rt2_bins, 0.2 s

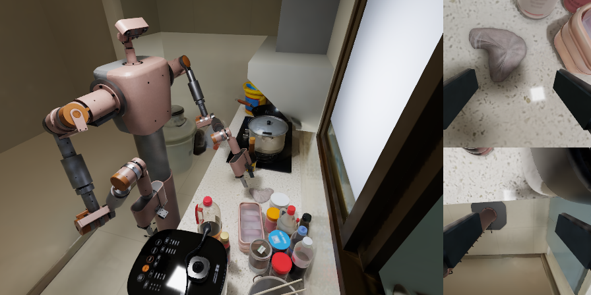R 306 -408 194, 2 2 -100, 1 -100 -2, 78. L 562 42 107, 43 -7 -90, -17 -99 -1, 78. Camera 718 -812 907, -28 78 -56, 94 34 0

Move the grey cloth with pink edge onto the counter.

0 128 128 128 128 128 128 0 147 133 102 126 125 138 0
